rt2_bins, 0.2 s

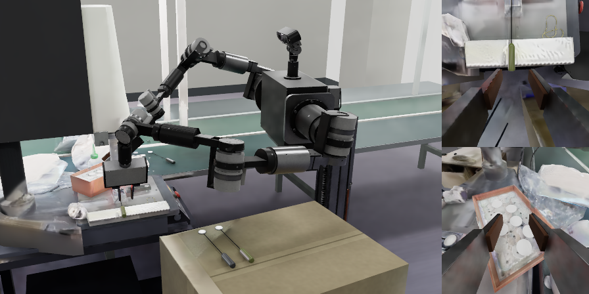R 838 -94 142, 79 22 -57, 28 -96 0, 35. L 764 280 144, 4 -42 -90, -99 -10 0, 35. Base. Camera 735 1792 865, -19 -92 -34, -98 20 0

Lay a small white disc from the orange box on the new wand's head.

0 128 130 129 128 128 129 132 128 128 128 128 128 128 138 128 128 128
